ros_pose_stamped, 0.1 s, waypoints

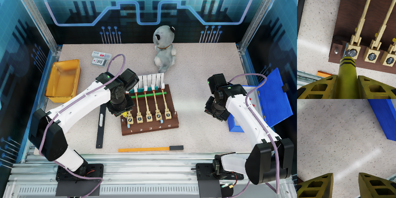R 225 -288 129, 17 -11 -98, -58 -82 0, 27. L 225 111 156, 8 -7 -99, 40 -91 9, 21. Camera -173 7 956, 50 0 -87, -1 -100 0
right_pose: {position: {x: 0.2245, y: -0.2877, z: 0.1291}, orientation: {x: 0.948, y: -0.302, z: 0.097, w: 0.029}}
right_gripper: {position: 0.0267}
left_pose: {position: {x: 0.2254, y: 0.1114, z: 0.1562}, orientation: {x: 0.977, y: 0.206, z: 0.031, w: 0.040}}
left_gripper: {position: 0.0206}

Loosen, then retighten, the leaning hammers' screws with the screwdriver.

right_pose: {position: {x: 0.2247, y: -0.2687, z: 0.1291}, orientation: {x: 0.947, y: -0.304, z: 0.098, w: 0.031}}
right_gripper: {position: 0.0265}
left_pose: {position: {x: 0.2328, y: 0.1544, z: 0.1643}, orientation: {x: 0.978, y: 0.203, z: 0.031, w: 0.042}}
left_gripper: {position: 0.0000}
